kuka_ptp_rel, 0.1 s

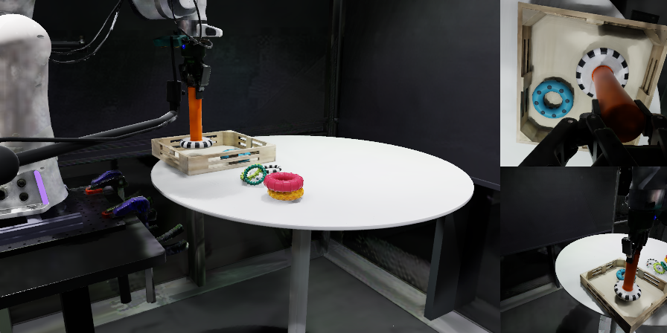R joints 11 9 15 -124 -3 131 18, 500 238 202, 0 0 -100, -19 98 0, 41. Camera -48 -1037 359, 49 83 -27, 86 -50 0

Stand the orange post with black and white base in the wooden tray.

PTP_REL {A1 0.10, A2 0.65, A3 -0.06, A4 -0.18, A5 -0.26, A6 0.80, A7 0.23}
GRIP(0.6)
